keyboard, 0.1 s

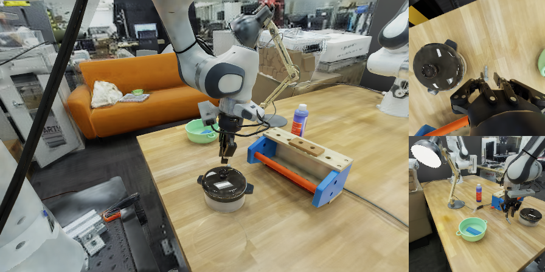R 44 405 566, -18 98 -2, -11 0 99, 36. Camera 457, -3 49 87, 100 5 0

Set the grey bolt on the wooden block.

> d1 f5 w1
